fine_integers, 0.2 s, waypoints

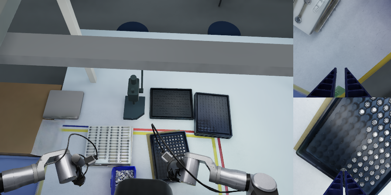R 270 -179 88, 15 17 -97, 74 -67 0, 6. L 213 304 112, -1 0 -100, -77 -64 0, 16. Camera 80 -24 1280, 46 0 -89, 4 -100 2
26984,-17884,8771,-27709,-12252,-3214,563,21318,30432,11240,28447,-13307,-80,1568

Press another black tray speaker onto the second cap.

29134,-14540,10805,-27606,-12332,-3411,0,21309,30404,11241,28443,-13305,-80,1667
